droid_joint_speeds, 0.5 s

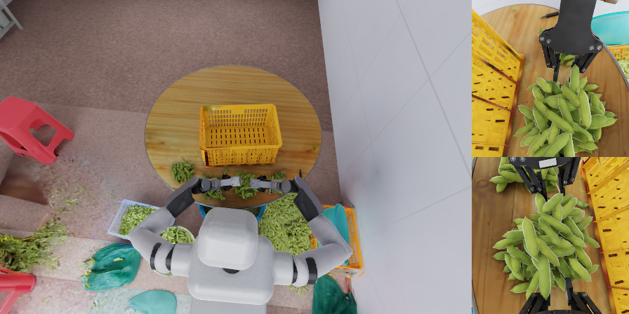R joints 29 46 -42 -99 -4 18 51, 461 -91 78, 34 57 -74, 91 -2 41, 18. L joints -24 38 45 -107 8 37 -41, 456 39 80, 46 -52 -72, -88 -22 -41, 18. Camera -107 -1 1309, 51 2 -86, 9 -100 2

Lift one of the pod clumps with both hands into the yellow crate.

[0.05, 0.04, 0.05, -0.09, 0.04, 0.09, 0.07, 0.75, -0.09, 0.01, -0.01, -0.08, -0.01, 0.10, -0.09, 0.75]
